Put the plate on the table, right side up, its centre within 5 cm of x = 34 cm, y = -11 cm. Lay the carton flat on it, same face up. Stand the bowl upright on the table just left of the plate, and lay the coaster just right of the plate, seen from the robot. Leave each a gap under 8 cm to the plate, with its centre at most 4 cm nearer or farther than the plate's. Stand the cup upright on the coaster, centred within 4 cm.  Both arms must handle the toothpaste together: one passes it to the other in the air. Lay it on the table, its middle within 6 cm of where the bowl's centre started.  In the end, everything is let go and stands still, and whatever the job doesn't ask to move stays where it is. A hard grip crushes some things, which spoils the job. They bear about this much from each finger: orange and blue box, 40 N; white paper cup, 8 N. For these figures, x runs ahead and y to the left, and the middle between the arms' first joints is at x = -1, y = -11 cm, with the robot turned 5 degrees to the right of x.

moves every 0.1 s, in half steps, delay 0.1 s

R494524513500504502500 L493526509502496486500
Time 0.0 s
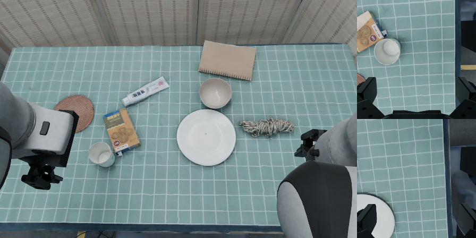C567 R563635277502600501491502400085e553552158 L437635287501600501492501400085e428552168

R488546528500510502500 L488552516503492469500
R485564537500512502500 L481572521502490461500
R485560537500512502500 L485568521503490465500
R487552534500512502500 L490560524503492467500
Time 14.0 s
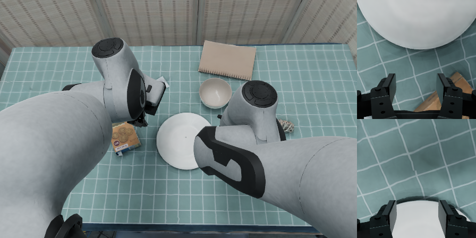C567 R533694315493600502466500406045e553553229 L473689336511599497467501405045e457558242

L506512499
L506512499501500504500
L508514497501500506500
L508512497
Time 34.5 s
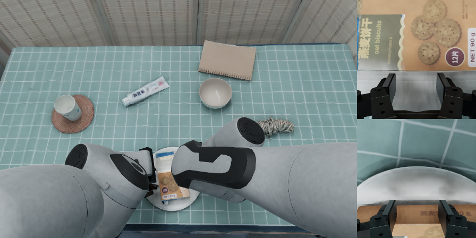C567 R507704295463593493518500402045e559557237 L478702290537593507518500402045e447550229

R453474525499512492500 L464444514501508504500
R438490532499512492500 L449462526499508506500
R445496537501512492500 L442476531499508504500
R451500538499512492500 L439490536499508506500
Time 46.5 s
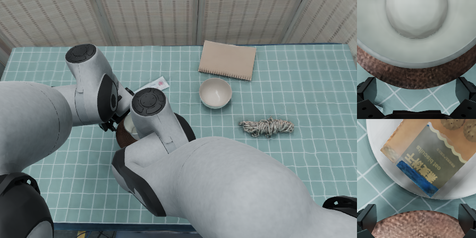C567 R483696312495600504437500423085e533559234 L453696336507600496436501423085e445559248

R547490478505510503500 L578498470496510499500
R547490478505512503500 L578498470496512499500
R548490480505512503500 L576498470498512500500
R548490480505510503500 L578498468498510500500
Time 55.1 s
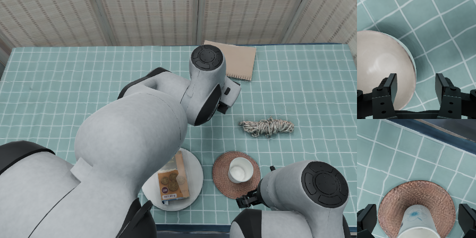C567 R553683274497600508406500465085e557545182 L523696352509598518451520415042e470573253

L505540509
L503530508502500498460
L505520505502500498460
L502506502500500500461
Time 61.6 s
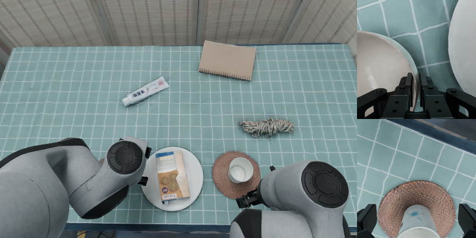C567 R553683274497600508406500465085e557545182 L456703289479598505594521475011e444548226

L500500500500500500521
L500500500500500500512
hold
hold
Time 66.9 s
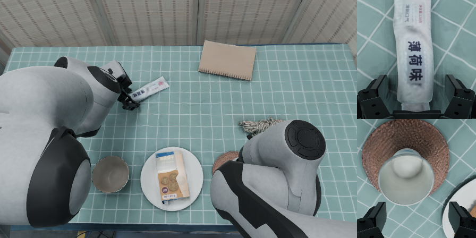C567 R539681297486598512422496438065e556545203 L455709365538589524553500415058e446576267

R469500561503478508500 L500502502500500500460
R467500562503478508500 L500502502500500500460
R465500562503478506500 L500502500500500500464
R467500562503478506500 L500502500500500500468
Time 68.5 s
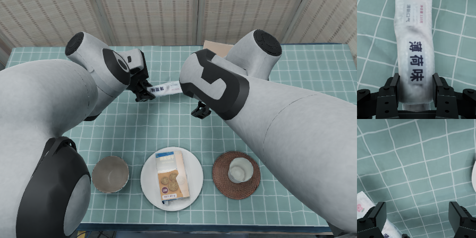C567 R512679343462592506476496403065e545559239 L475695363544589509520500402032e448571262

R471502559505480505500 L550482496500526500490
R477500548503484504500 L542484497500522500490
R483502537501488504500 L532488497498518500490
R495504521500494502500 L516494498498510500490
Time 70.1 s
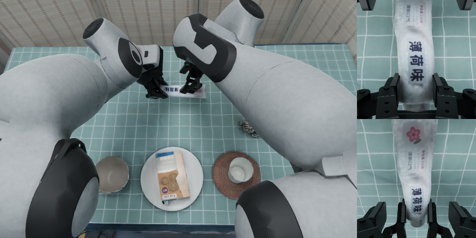C567 R501678362454589500500500400065e544573254 L486692362545589499500500400032e450572263

R502504502
R502504502
hold
hold
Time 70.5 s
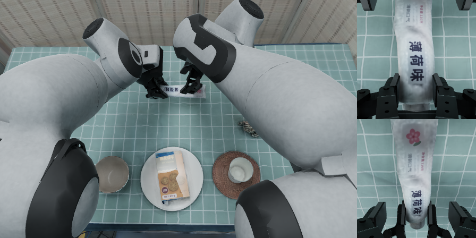C567 R501679362455589500500500400065e544574255 L486692362545589499500500400032e450572263

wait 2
R492522499500500498500
R484540499501502496500
R484534500
R486524500
R492518501498500498500
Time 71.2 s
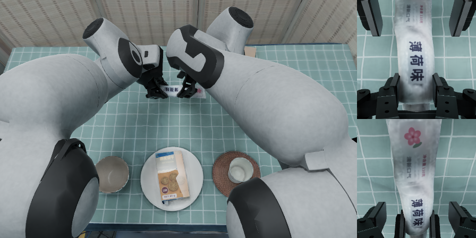C567 R498685362457590501499501400065e542576256 L486692362545589499500500400032e450572263

R492528501
R490522502
R492512501
R494508499
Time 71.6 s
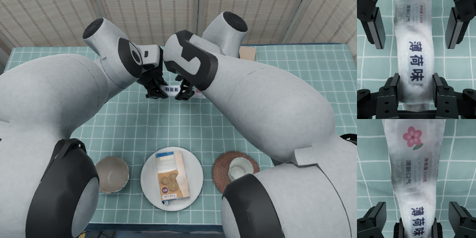C567 R497690362458591500500500400065e541579258 L486692362545589499500500400032e450572263

R494514499
R494514501
R492512501
R492510501
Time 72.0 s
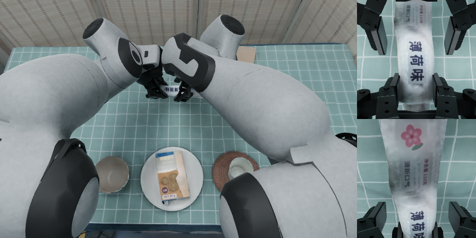C567 R496692362458591500500499400065e541580259 L486692362545589499500500400032e450572263

R494508501
R498504500502500500460
R500498500502500500460
R500498498500500500460
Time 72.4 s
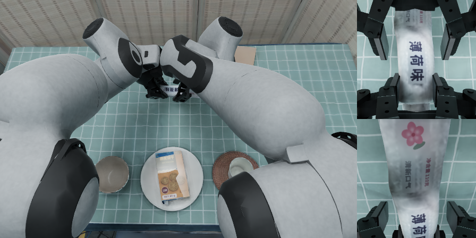C567 R495694363458591500499500400057e540581259 L486692362545589499500500400032e450572263

R500498498500500500460
R502498498500500500460
R502500498500500500463
R500500498500500500463
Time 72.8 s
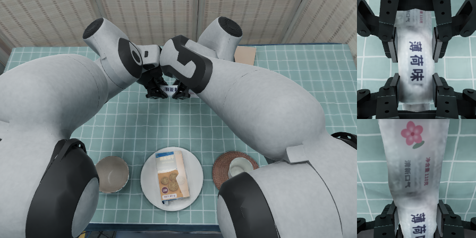C567 R495694362458591500499500400037e540581259 L486692362545589499500500400032e450572263

R500500500500500500463
hold
L500500500500500500530
L500500500500500500530
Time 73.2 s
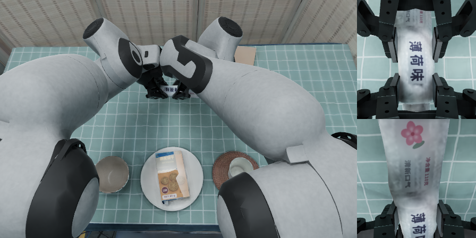C567 R495694362458591500499500400037e540580259 L486692362545589499500500400032e450572263

L490478500500500500530
L478456499500500500523
L467444497500500500514
L465450497500500500507
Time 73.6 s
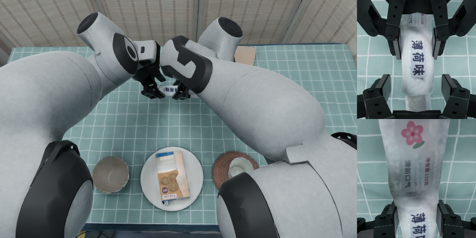C567 R495694362458591500499500400037e540580259 L483686363546589500500500400059e448570261

R527506502 L459468496
R553512504500500502490 L453474497
R572516505 L445482496
R567516504499498504490 L443488499
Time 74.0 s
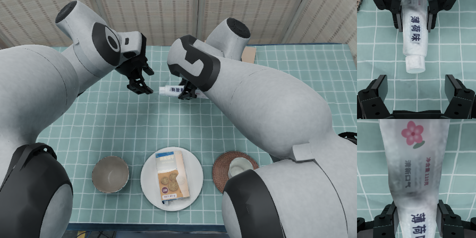C567 R502695363458591501499500400037e542581260 L474678363545589500500500400062e444566258

R557514505 L445492498
R557516505501500504464 L445490498
R562518507501500504467 L469492499
R555518504501498504467 L491498497
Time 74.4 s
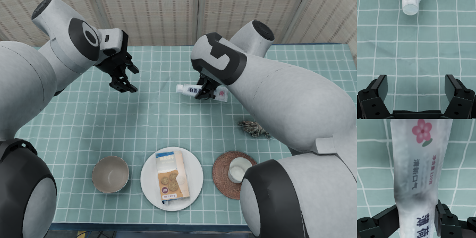C567 R516698364456590500499500400032e548581261 L462675363546589500500500400062e441564257

R533512503500498502467 L508506499
R517518503 L504504499
R513524504 L498504502
R519530503
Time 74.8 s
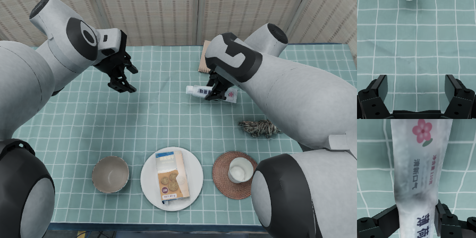C567 R523701364455589500500500400032e552583263 L462675362546589500500500400062e440564257

R519522505
R507514503
R497514505
R496518503
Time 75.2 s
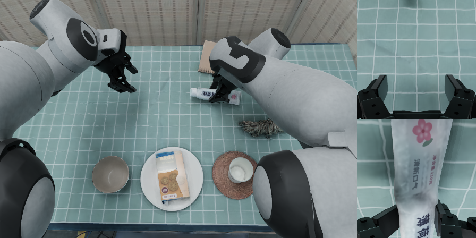C567 R527706364455589500500500400032e553585264 L462676362545589500500500400062e440564257

R499518504
R500510502
R500510502
R500514502
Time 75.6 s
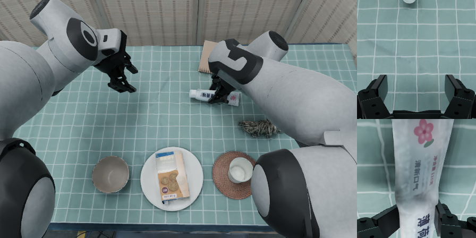C567 R526708364455589500500500400032e553587265 L462676362545589500500500400062e440564257

R500512502500500500526
R500508502500500502526
R498504500500500502526
R498502500500500500518
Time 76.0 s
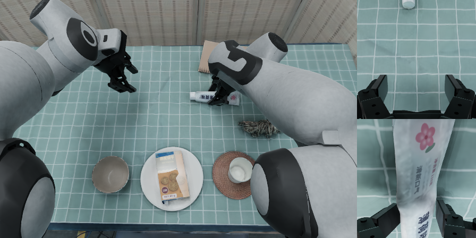C567 R526709365455589500500500400044e553588265 L462676362545589500500500400062e440564257

R498504500498500500510
hold
hold
hold
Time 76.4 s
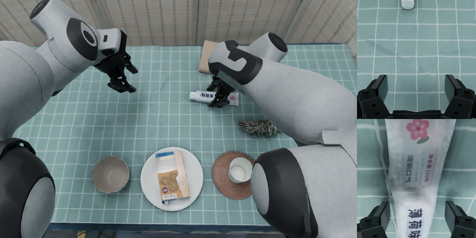C567 R526710365455589500500500400058e554588266 L462676362545589500500500400062e440564257

hold
hold
R508464499
R512430500
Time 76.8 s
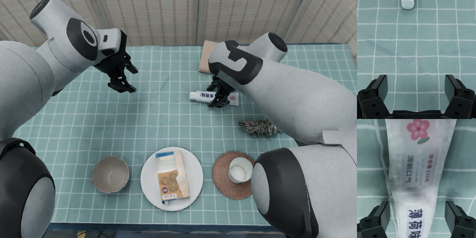C567 R526709365455589500500500400058e554587265 L462676362545589500500500400062e440564257

R516406498
R515414494
R515428494500500498527
R516424496500500500527
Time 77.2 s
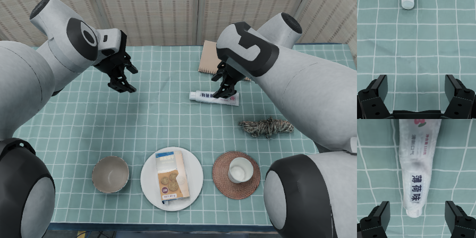C567 R529692365454589500500500400060e555579260 L462676362545589500500500400062e440564257

R510452496500500500523
R503488495500500500515
R499514496500500498506
R498508500
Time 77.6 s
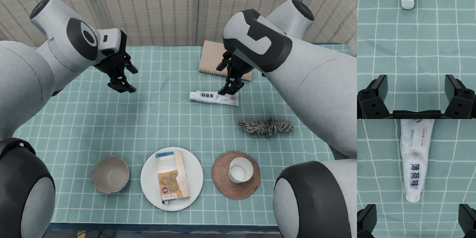C567 R531684365455589500500500400085e556575257 L462676362545589500500500400062e440564257

R500496502
hold
hold
hold
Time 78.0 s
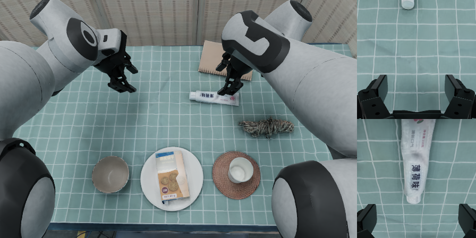C567 R531684365455589500500500400085e556575257 L462676362545589500500500400062e440564257

hold
hold
hold
hold
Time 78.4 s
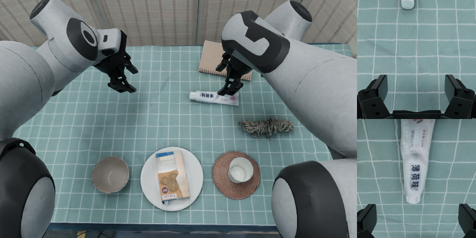C567 R531684365455589500500500400085e556575257 L462676362545589500500500400062e440564257

hold
hold
hold
hold
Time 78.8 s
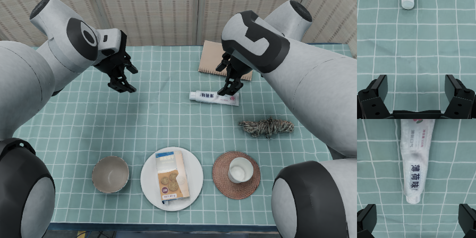C567 R531684365455589500500500400085e556575257 L462676362545589500500500400062e440564257

hold
hold
hold
hold
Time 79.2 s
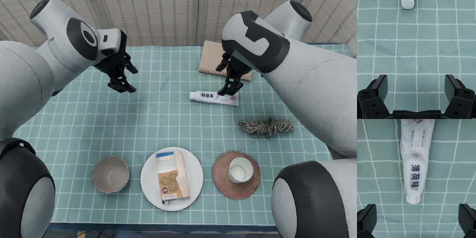C567 R531684365455589500500500400085e556575257 L462676362545589500500500400062e440564257

done
